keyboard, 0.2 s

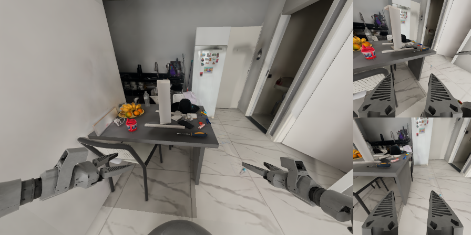R 441 495 383, -8 50 86, 100 6 5, 119. L -253 406 333, 52 44 73, 83 -5 -55, 119. Base. Camera 524, 0 46 89, 100 0 0

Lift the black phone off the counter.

R> a52 r58 s3 i3 q7 x1
